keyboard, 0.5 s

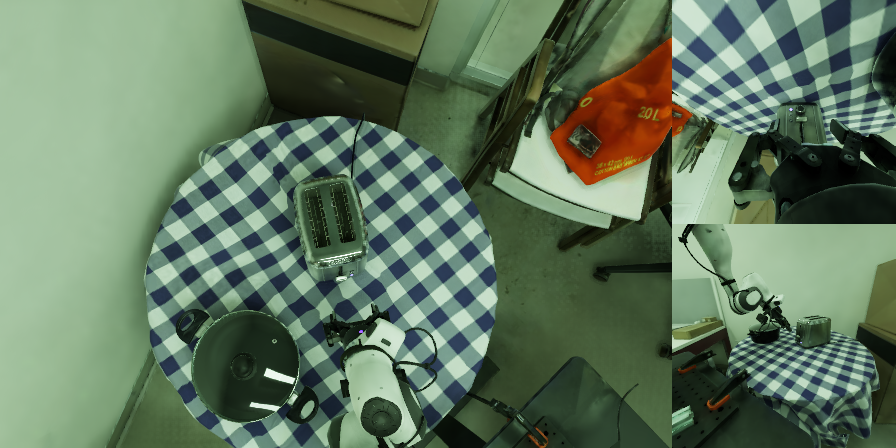R 44 1124 28, -10 85 52, -98 0 -19, 85. Camera 1265, 0 98 20, 100 0 0

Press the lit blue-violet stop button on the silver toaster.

> d6 f54 w31 q1 x71
